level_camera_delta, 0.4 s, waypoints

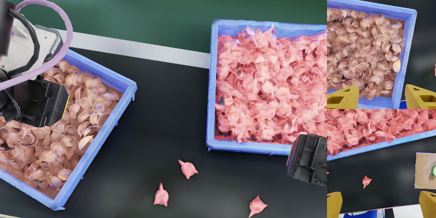R 245 576 147, 10 93 36, 96 1 -30, 76. L -186 561 248, 14 93 34, 94 -3 -33, 43. Camera 800, 0 93 38, 100 0 0

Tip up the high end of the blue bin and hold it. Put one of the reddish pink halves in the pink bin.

R468550485502540499489 L537547493497514501499
